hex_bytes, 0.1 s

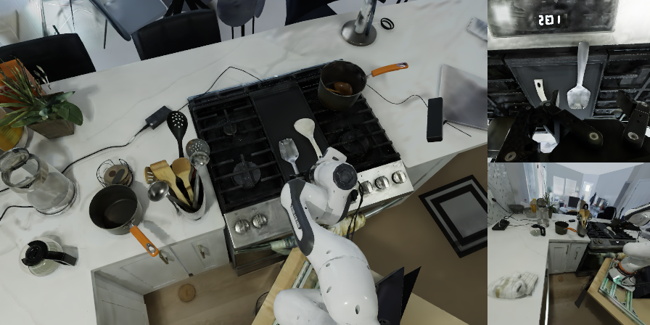R 223 1097 528, -11 88 45, -97 0 -24, 85. Camera 1236, 0 89 46, 100 0 0

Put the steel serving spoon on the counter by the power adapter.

7D68078687EF7EF8085BA
